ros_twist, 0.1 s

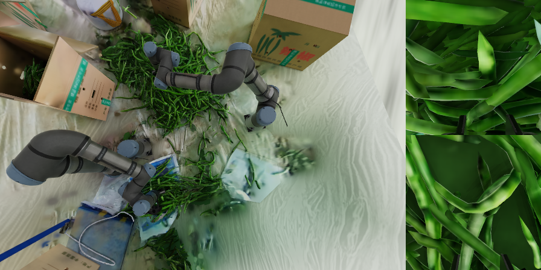R 492 146 83, 0 0 -100, 5 -100 0, 40. L -329 367 71, 1 0 -100, -5 100 0, 40. Camera -101 -13 1154, 8 -2 -100, -23 -97 0

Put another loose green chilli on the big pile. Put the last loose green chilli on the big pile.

right_twist: {linear: {x: -0.099, y: -0.164, z: 0.068}, angular: {x: 0.00, y: 0.00, z: 0.09}}
right_gripper: {position: 0.040}
left_twist: {linear: {x: 0.119, y: -0.225, z: 0.083}, angular: {x: 0.00, y: 0.00, z: 0.11}}
left_gripper: {position: 0.040}
